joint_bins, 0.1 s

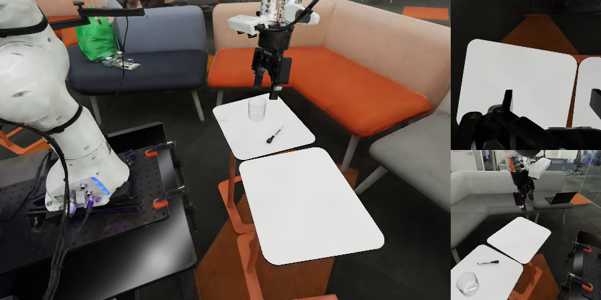R joints -2 5 1 -125 -11 116 5, 482 -47 349, -23 -18 -96, 0 98 -18, 88. Camera 218 -540 695, 20 68 -70, 94 -34 -7

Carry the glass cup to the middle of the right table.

129 137 129 137 132 123 134 255
